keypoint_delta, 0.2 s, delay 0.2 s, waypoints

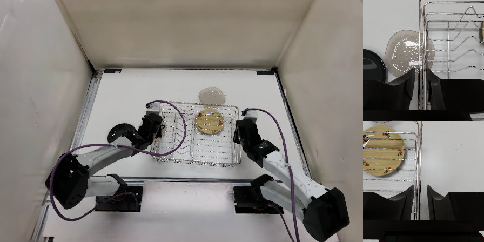R 265 835 429, 7 60 80, 100 0 -8, 23. L -131 837 461, 7 60 80, 100 0 -9, 23. Camera 943, -1 86 51, 100 1 0

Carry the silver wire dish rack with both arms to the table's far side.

R500501500522499500475499504 L499500500475500502521500498
